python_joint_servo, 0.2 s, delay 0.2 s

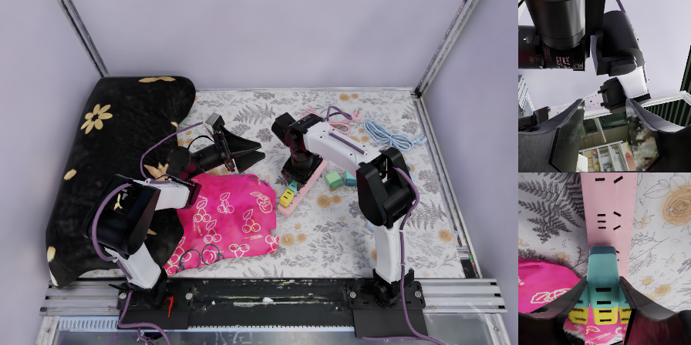R joints 34 117 94 -66 10 72, 312 -83 75, 12 -13 -99, -60 -80 3, 27. L joints -21 98 37 81 47 -110, 298 30 276, 32 -92 23, -2 23 97, 43. Camera -178 19 964, 51 1 -86, 0 -100 -1
right.servo_j([0.599, 2.049, 1.643, -1.153, 0.167, 1.250])
right.gripper.move(0.027)
left.servo_j([-0.374, 1.703, 0.654, 1.407, 0.822, -1.916])
left.gripper.move(0.043)

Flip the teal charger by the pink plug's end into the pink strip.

right.servo_j([0.595, 2.099, 1.577, -1.127, 0.169, 1.239])
right.gripper.move(0.012)
left.gripper.move(0.044)
